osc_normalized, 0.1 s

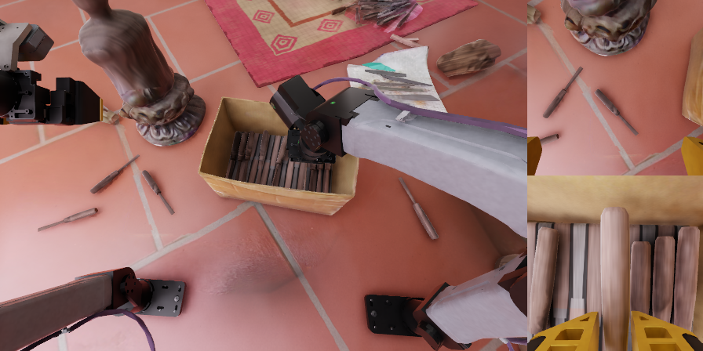R 341 -71 102, 41 -4 -91, -8 -100 1, 16. L 278 346 301, 45 -1 -89, 2 -100 2, 93. Camera 57 1 559, 42 6 -90, 6 -100 -4

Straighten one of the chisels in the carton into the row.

[0.000, -0.002, -0.018, 0.000, 0.000, 0.000, 1.00, 0.000, 0.000, 0.000, 0.000, 0.000, 0.000, -1.00]
